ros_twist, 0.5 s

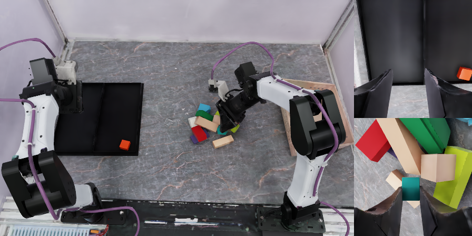R 301 -105 52, -9 60 -80, 79 -45 -42, 22. L 300 385 159, 56 1 -83, 1 -100 0, 41. Camera -184 24 955, 50 3 -87, 4 -100 -1

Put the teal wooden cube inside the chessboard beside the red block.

right_twist: {linear: {x: -0.003, y: 0.133, z: 0.047}, angular: {x: 0.13, y: -0.19, z: 0.15}}
right_gripper: {position: 0.000}
left_twist: {linear: {x: 0.000, y: 0.000, z: 0.000}, angular: {x: 0.00, y: 0.00, z: 0.00}}
left_gripper: {position: 0.042}
